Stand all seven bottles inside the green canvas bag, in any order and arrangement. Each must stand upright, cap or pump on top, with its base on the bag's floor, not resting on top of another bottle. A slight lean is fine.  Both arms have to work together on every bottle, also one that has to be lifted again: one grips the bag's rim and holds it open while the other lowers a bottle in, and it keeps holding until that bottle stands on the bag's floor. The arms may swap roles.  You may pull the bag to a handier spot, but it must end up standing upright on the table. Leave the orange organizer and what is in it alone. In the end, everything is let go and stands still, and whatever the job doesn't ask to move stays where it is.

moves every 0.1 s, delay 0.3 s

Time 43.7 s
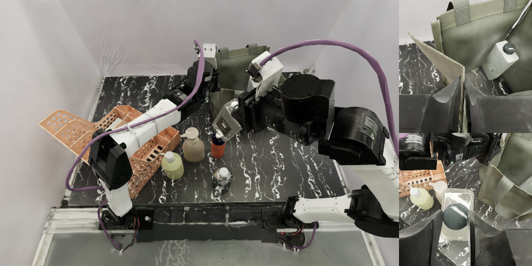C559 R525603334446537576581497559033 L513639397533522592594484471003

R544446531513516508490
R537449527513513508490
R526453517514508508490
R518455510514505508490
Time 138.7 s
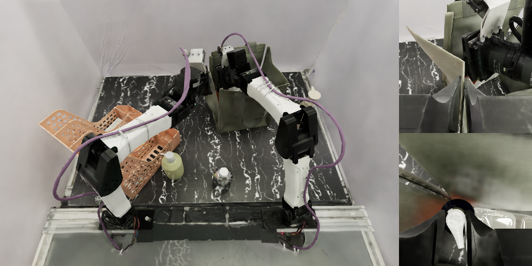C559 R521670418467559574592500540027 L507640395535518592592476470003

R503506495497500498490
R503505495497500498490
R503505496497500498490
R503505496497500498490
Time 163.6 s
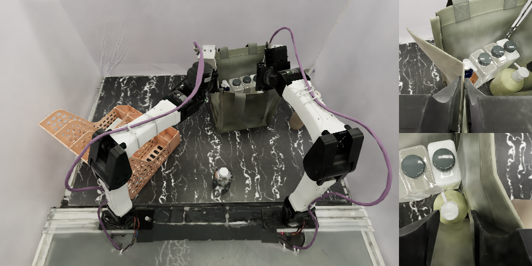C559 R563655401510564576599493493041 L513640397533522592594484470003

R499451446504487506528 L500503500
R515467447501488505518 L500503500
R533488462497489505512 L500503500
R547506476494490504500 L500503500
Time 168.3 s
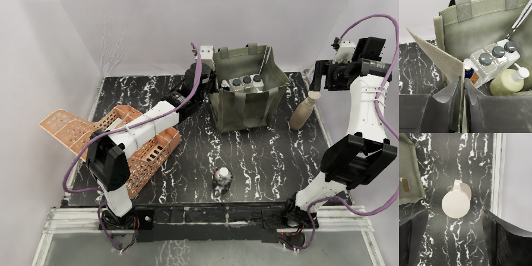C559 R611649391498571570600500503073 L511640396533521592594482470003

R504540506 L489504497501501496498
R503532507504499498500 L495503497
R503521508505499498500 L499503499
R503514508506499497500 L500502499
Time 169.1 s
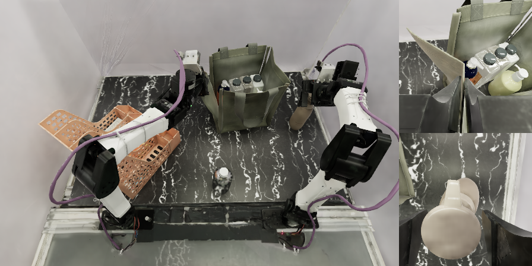C559 R610674391497577564600502503073 L504641395535516592592473470003

L499503500
L500502499
L499502500
R500496500 L500502500
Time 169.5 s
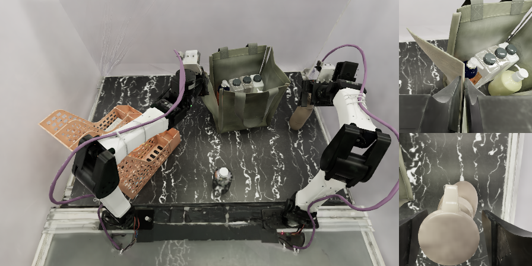C559 R611674392497576565600501503073 L504641395535516592592473470003

R500494500502499499460 L499502500
R500494500501499499460 L500503499
R499496500501499499460 L499503500
R500497500500499500460 L499503500
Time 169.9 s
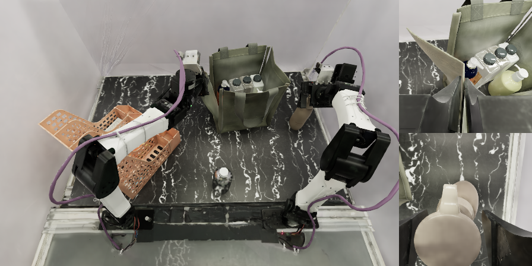C559 R611676392497576565600501503068 L504641395535516592592473470003

R500497500500499500460 L499503500
R500497500500499500460 L500503499
R500478505504499498490 L500503499
R502458510508499497490 L500502499
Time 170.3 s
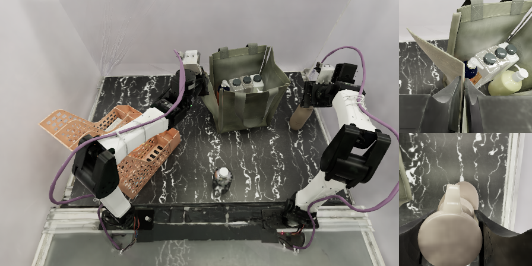C559 R611675392497575566600501503050 L504641395535516592592473470003

R499443503509498498490 L499503500
R496430498511498498490 L499503500
R490421487513496498490 L499503500
R483417476513494499490 L500503500
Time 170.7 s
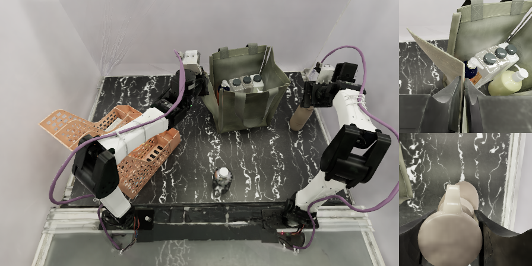C559 R610674391497576565600501504050 L504641395535516592592473470003

R477417468513492500490 L500502500
R475419465513491500490 L499503500
R474424463513491501490 L499503500
R474428462512490501490 L500503500
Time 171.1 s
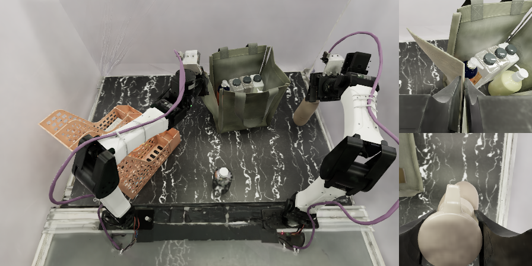C559 R608657386496573569600499507050 L504641395535516592592473470003

R473431462512490502490 L500503499
R472431463513489502490 L500502499
R469431464514489503490 L499503500
R467431465514488503490 L499503500
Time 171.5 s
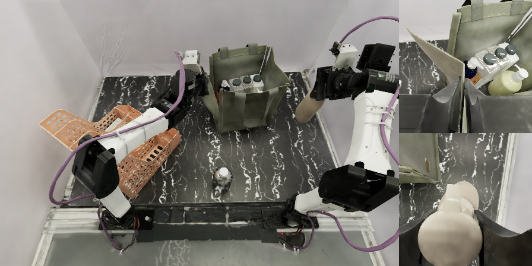C559 R600637373490567574599499515050 L504641395535516592592473470003

R462430469515487504490 L499503500
R459431473516486505490 L500502499
R452435481516484506490 L499503500
R446439489516483507490 L500502500
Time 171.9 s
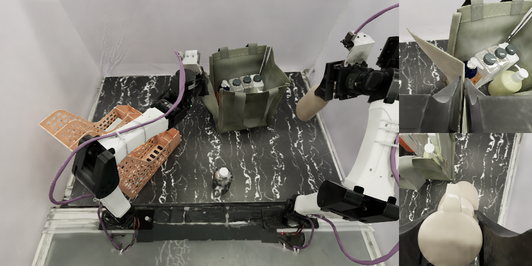C559 R592618361483559579597498523050 L504641395535516592592473470003

R438450504514482509490 L499503500
R436460516512483511490 L500502499
R444471525509487511490 L500503500
R454474531510491510460 L500503500
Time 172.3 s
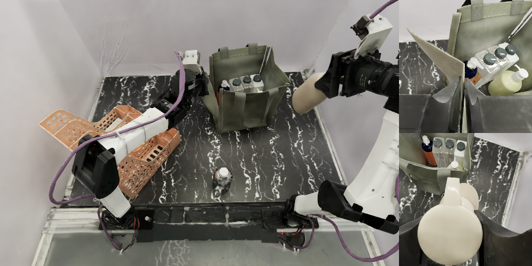C559 R579599352471546584593495536050 L504641395535516592592473470003

R470472534512497507460 L499503500
R480471534513500506460 L499503500
R500500500500500500490 L500500500500500500498
R500500500500500500490
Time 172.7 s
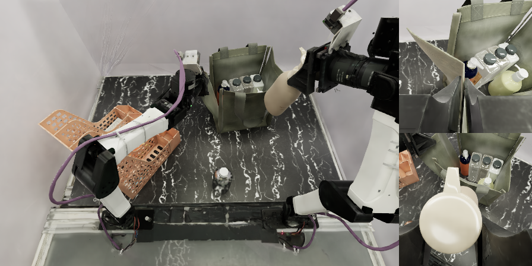C559 R559596352451543576584502554047 L504641395535516592592473470003

R501499498
R498493503504499501490
R498489509506500501490
R498488511506500501490
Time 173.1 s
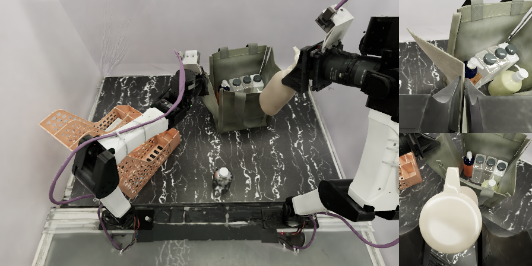C559 R557597352450545574584504554047 L504641395535516592592473470003

R498488512507500501490
R498487512507500501490
R498487512507500501490
R499487512507500501490
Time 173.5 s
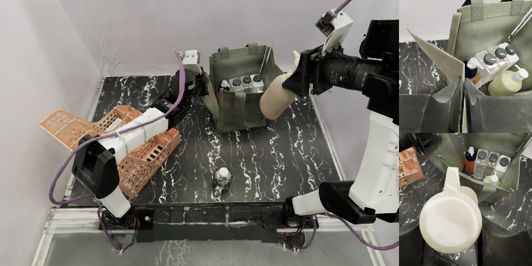C559 R557598350450546573584505554047 L504641395535516592592473470003

R499488511506500501490
R500491509505500501490
R500493506504500501490
R500495502
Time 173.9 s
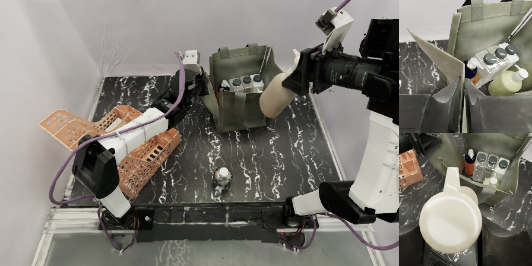C559 R557597351450544574584504554047 L504641395535516592592473470003

R499498499
R499501498
R499502497
R499502497
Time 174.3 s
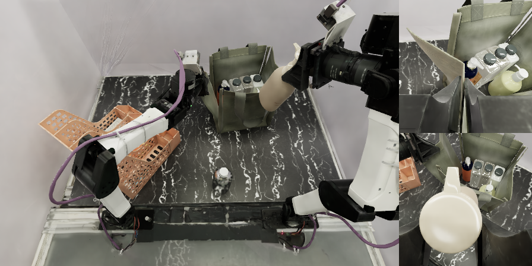C559 R557594354450541576584501555047 L504641395535516592592473470003

R496495504501500502490
R494487511504501503490
R492482519507502504490
R490479527509502505490
R493482529509504504490
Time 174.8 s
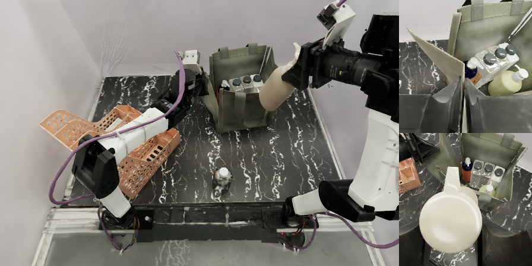C559 R556594354449540576584502555047 L504641395535516592592473470003

R495486529508505504490
R498491523506504502490
R501496517503504501490
R503497511502504500490
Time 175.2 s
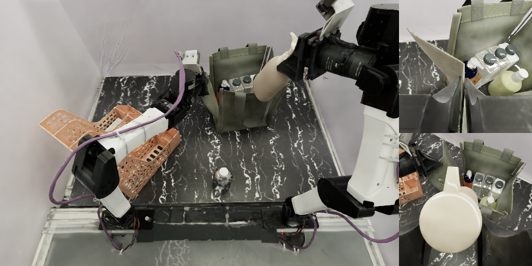C559 R553590358447533578583502555047 L504641395535516592592473470003

R503498509502503500490
R503499508501503500490
R502499508
R502500506
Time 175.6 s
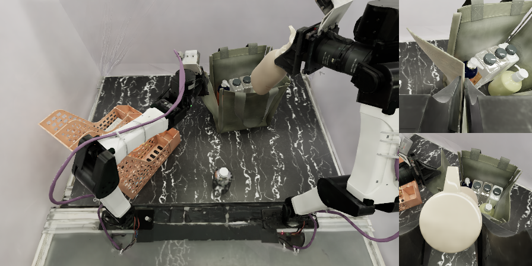C559 R552588361448529580584502554047 L504641395535516592592473470003

R502500505
R501500503
hold
hold
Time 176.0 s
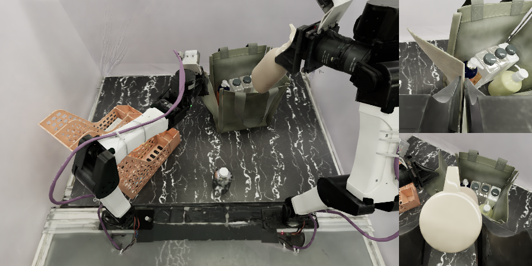C559 R552588363449529581585502553047 L504641395535516592592473470003

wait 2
R496502512
R493504526
R488510544
R486513556
R483517556500501498490
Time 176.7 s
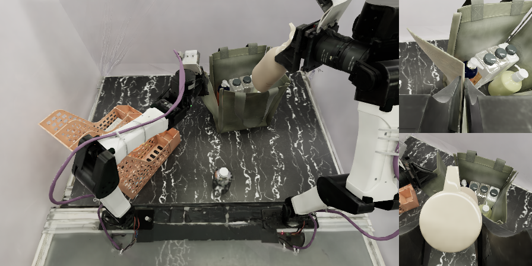C559 R552589365450529581585501552047 L504641395535516592592473470003

R481521552499501498490
R477527541497501496490
R475531531495501495490
R473535519492501493490
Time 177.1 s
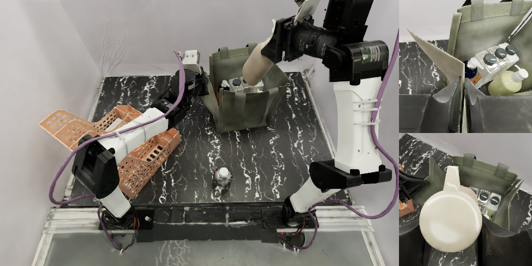C559 R547597382449534579585503553047 L504641395535516592592473470003

R473542513489502491490
R476549507486502490490
R481554502484503489490
R489558497485503490490
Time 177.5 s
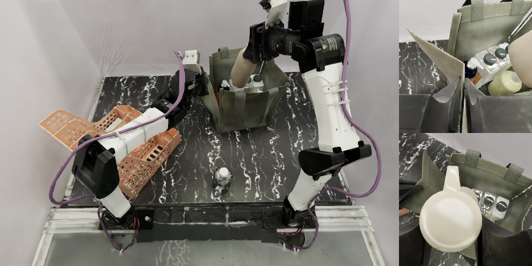C559 R536610393450543575584502554047 L504641395535516592592473470003

R495563496486503491490
R502563495489503493490
R506550494495503496490
R507524493502502499490
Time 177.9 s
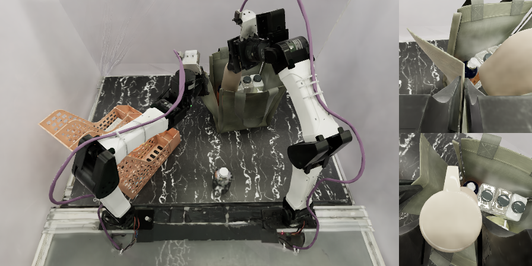C559 R527628396454557568584502555047 L504641395535516592592473470003

R506502494508502502490
R504493493508501503490
R504497493507501502490
R504505493504500501490
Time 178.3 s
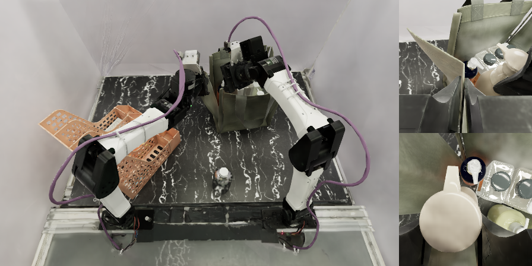C559 R527653397461569560585503552047 L504641395535516592592473470003

R504512493
R504515493501500501490
R504513493
R504511493502500503490
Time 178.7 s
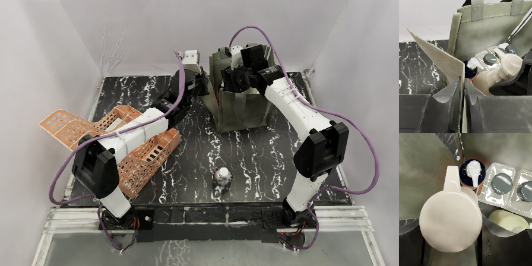C559 R527658397459565564585502552047 L504641395535516592592473470003

R504508493503500504490
R504507494503500504490
R502507494503500504490
R501508495502500503490
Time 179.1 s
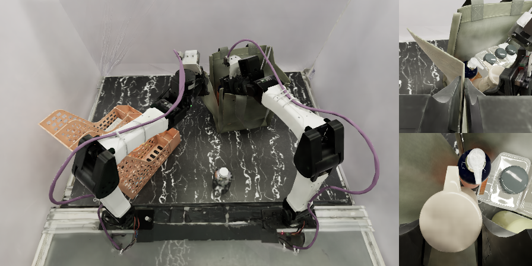C559 R527668397460566563585502552047 L504641395535516592592473470003

R500512495502499501490
R501511492
R503510490497499499490
R505510490496500498490
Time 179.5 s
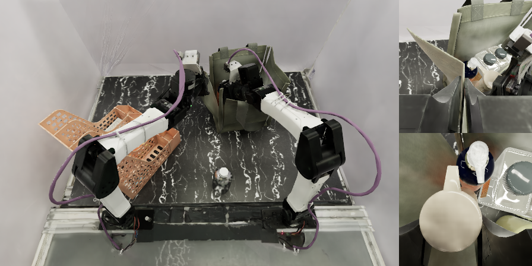C559 R526673398458562566586502552047 L504641395535516592592473470003

R505510489495500498490
R505510489495500498490
R505510489495500498490
R505510490495500498490
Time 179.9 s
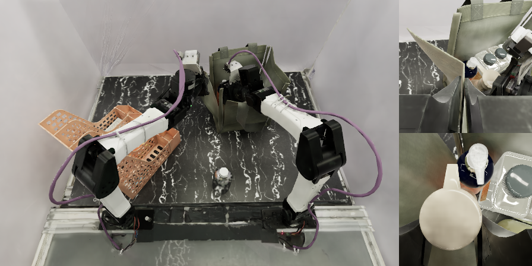C559 R526673399457560568585502552047 L504641395535516592592473470003

R505510490495500498490
R505509490495500498490
R505509491495500498490
R504509491495500498490
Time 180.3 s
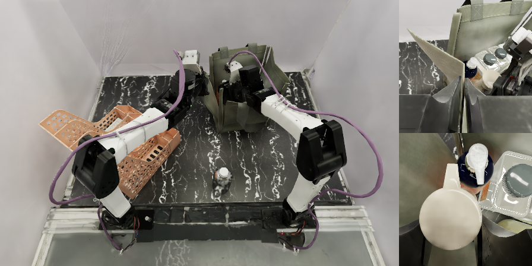C559 R526673398457559568585502552047 L504641395535516592592473470003

R503509492495500498490
R503509492495499498490
R503509493495500498490
R503508494496500498490
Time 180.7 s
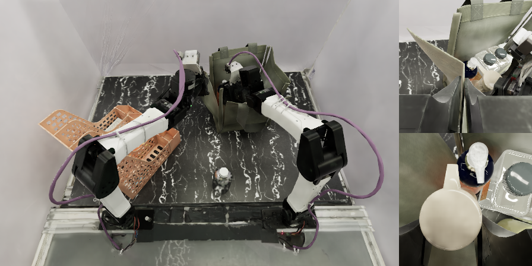C559 R526673398457559568585502552047 L504641395535516592592473470003

R501508494496499499490
R502508495496500499490
R502508496496500499490
R500507496497500499490
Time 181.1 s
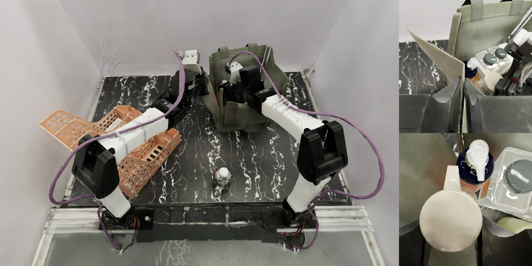C559 R526673397457560568585502552047 L504641395535516592592473470003

R500507496497500499490
R500507497497500499490
R501506498
R501506498
R501506498
R501506498
R501505498
R501505498
R501505498
R500505498
R500505499
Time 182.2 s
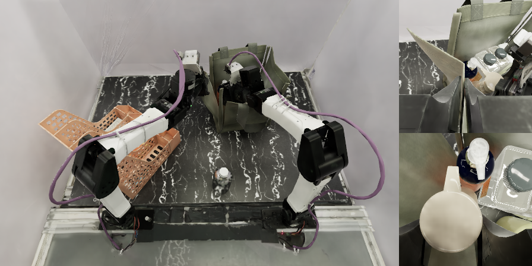C559 R527673397458561567585502552047 L504641395535516592592473470003

R500505499
R501505499499500500520
R501505499499500500520
R500505499499500500520
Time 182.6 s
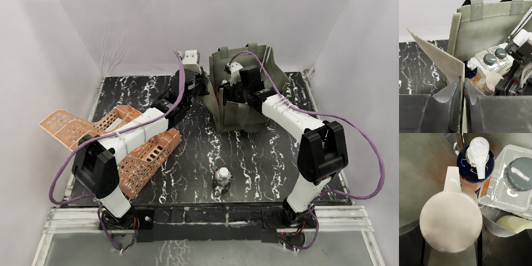C559 R527673397458561567585502552047 L504641395535516592592473470003

R496494509505500502500
R493482517510500504500
R494479519512500504500
R494479518511500504500
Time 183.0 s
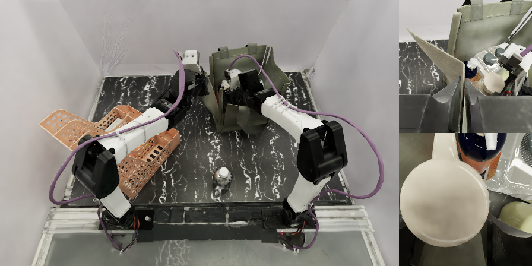C559 R529680391460570559586505552066 L504641395535516592592473470003

R493468517511499504500
R494458515510499503500
R494448514509499503500
R495441512508500503500
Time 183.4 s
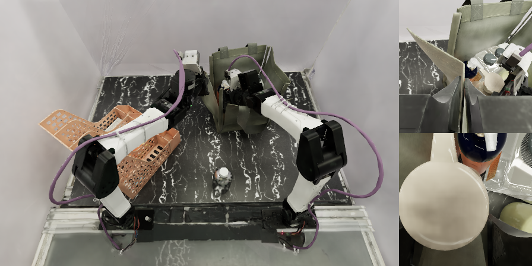C559 R528680392460569560586505552066 L504641395535516592592473470003

R497444507506500502500
R499449503504499501500
R503449500504499501500
R506447500505499501500
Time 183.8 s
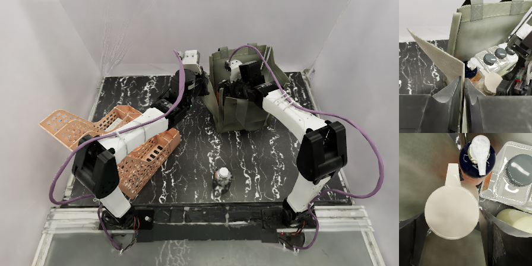C559 R527670395459566563585504552066 L504641395535516592592473470003

R513439495507501501500
R521430492509504502500
R526423479510509502495
R529416466511513502495
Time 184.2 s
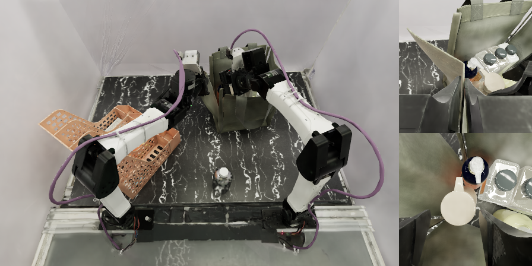C559 R527655395458564565585504552066 L504641395535516592592473470003

R524428445510509502491
R519443431508505501495
R507473422503497500500
R498498421499491498500
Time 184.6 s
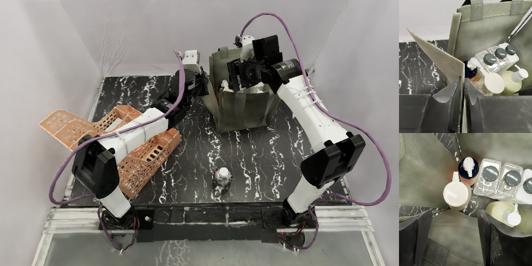C559 R533639390461561569588503547061 L504641395535516592592473470003

R491519427496486496500
R486528431495483495500
R483531434496481495500
R480530435497479495500
